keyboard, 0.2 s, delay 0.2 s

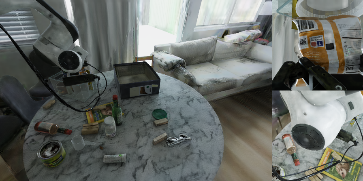R -361 349 742, -36 46 81, -92 -1 -39, 74. Camera 562, 0 57 82, 100 -1 0

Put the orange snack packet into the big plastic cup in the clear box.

> d1 f7 s1
